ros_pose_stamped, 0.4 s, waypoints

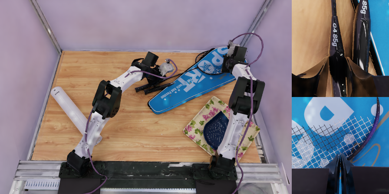R 585 -451 51, 72 -9 -68, -9 -100 3, 0. L 495 -51 25, 28 -56 -78, -93 -36 -8, 26. Camera -162 14 982, 50 0 -86, 1 -100 1
right_pose: {position: {x: 0.5853, y: -0.4515, z: 0.0507}, orientation: {x: 0.917, y: -0.037, z: 0.396, w: 0.030}}
right_gripper: {position: 0.0000}
left_pose: {position: {x: 0.4947, y: -0.0507, z: 0.0249}, orientation: {x: 0.769, y: -0.545, z: 0.295, w: 0.157}}
left_gripper: {position: 0.0260}

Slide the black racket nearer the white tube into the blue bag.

right_pose: {position: {x: 0.5761, y: -0.4389, z: 0.0372}, orientation: {x: 0.928, y: -0.035, z: 0.370, w: 0.013}}
left_pose: {position: {x: 0.4835, y: -0.0244, z: 0.0276}, orientation: {x: 0.757, y: -0.577, z: 0.264, w: 0.155}}
left_gripper: {position: 0.0000}
